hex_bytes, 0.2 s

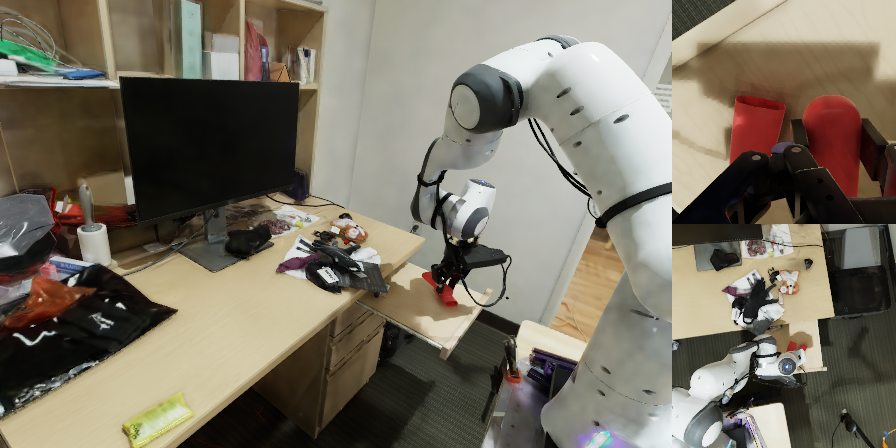R 394 601 926, -3 100 6, -92 0 -38, 36. Camera 603, 4 42 91, 99 -11 0

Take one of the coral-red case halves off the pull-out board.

5A97B47607F07FD766FF6
